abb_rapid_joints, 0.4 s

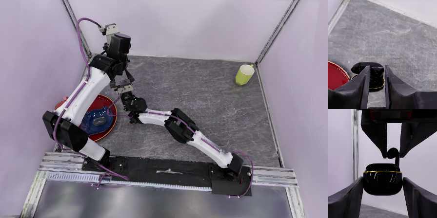R joints 63 160 128 82 27 -32, 379 254 273, 67 31 67, 41 -91 2, 54. L joints -22 85 91 -39 -41 -25, 406 250 323, 83 36 -42, 41 -91 3, 18. Camera -191 6 919, 50 3 -87, 7 -100 1
T_ROB_R: MoveAbsJ [63.2,160.1,127.7,82.1,27.3,-31.6], vmax, fine, tool0;
T_ROB_R: g_MoveTo 54.2;
T_ROB_L: MoveAbsJ [-22.1,85.3,91.2,-39.1,-40.6,-24.5], vmax, fine, tool0;
T_ROB_L: g_MoveTo 17.7;

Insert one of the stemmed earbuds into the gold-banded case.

T_ROB_R: MoveAbsJ [63.2,160.0,127.8,82.3,27.3,-31.3], vmax, fine, tool0;
T_ROB_R: g_MoveTo 12.9;
T_ROB_L: MoveAbsJ [-22.2,84.7,90.7,-39.3,-41.0,-25.7], vmax, fine, tool0;
T_ROB_L: g_MoveTo 0.0;
